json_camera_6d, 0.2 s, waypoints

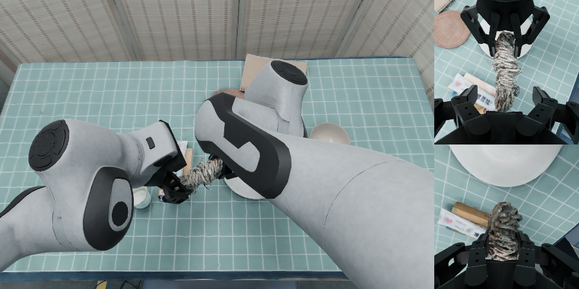R 1 54 748, -36 53 76, 44 82 -37, 36. L -81 65 670, 40 20 90, 42 83 -37, 78. Camera 860, -2 -40 -92
{"right": {"position": [0.001, 0.054, 0.748], "rotation": [0.823, -0.198, 0.532, 0.435, 0.822, -0.368], "gripper": 0.036}, "left": {"position": [-0.081, 0.065, 0.670], "rotation": [0.814, -0.527, -0.246, 0.423, 0.827, -0.370], "gripper": 0.078}}

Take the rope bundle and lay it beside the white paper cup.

{"right": {"position": [0.001, 0.054, 0.748], "rotation": [0.823, -0.198, 0.532, 0.436, 0.821, -0.368], "gripper": 0.000}, "left": {"position": [-0.068, 0.072, 0.698], "rotation": [0.819, -0.515, -0.253, 0.410, 0.834, -0.369], "gripper": 0.078}}
